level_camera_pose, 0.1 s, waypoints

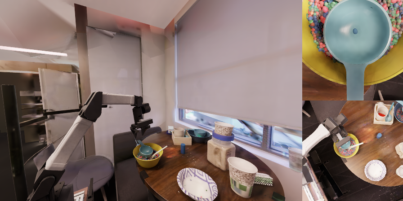R -90 283 646, 14 99 -1, -84 11 -53, 51. Camera 401, 0 7 100, 100 2 0
R477571411514599499416511447051

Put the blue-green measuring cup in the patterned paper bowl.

R477573410511599496416507446050
